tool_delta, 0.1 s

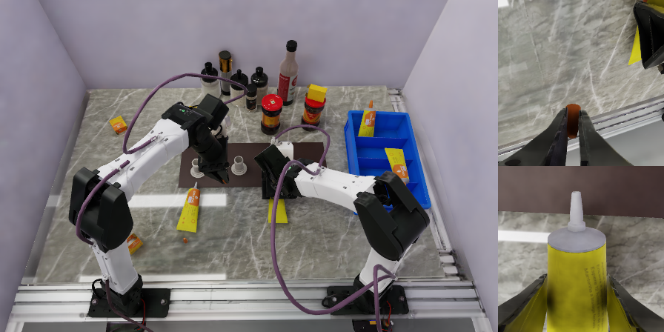R 80 914 481, -5 86 51, 100 4 4, 41. L -65 800 465, 32 94 12, 95 -31 -5, 11. Camera 957, 0 85 53, 100 0 0

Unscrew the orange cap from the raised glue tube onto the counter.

R486511515495498500459 L502497501505504502489
